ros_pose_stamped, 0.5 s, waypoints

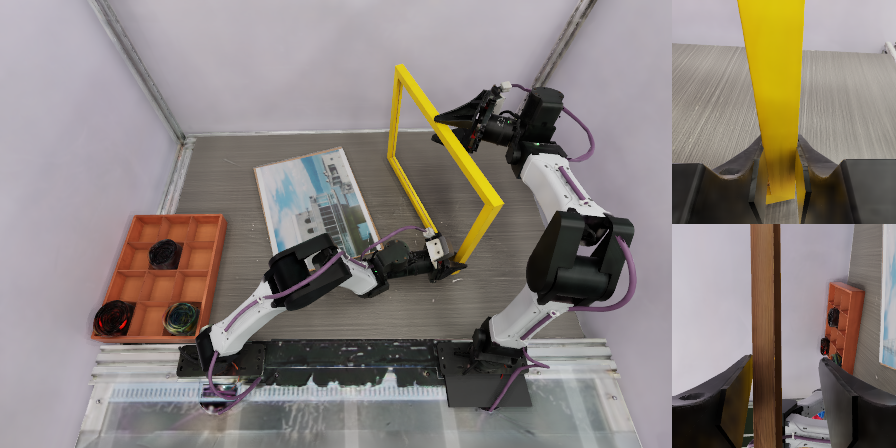R 430 -202 327, 48 87 -8, 2 -10 -100, 50. L 218 -280 84, 12 -99 7, -99 -12 0, 19. Camera -115 14 859, 50 2 -87, 0 -100 -2
right_pose: {position: {x: 0.4303, y: -0.2017, z: 0.3272}, orientation: {x: -0.716, y: 0.161, z: -0.189, w: 0.652}}
right_gripper: {position: 0.0499}
left_pose: {position: {x: 0.2176, y: -0.2800, z: 0.0845}, orientation: {x: 0.509, y: -0.452, z: 0.549, w: 0.485}}
left_gripper: {position: 0.0192}

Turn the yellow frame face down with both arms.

right_pose: {position: {x: 0.4269, y: -0.1918, z: 0.3396}, orientation: {x: -0.716, y: 0.161, z: -0.189, w: 0.652}}
right_gripper: {position: 0.0343}
left_pose: {position: {x: 0.2171, y: -0.2801, z: 0.0849}, orientation: {x: 0.506, y: -0.454, z: 0.548, w: 0.487}}
left_gripper: {position: 0.0062}
